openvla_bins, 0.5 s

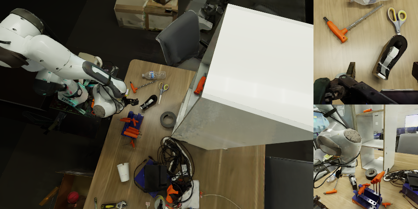R -173 -43 1109, 33 -23 91, 93 24 -28, 82. Camera 1271, 0 -30 -95

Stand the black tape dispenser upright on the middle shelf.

148 138 163 142 133 172 255
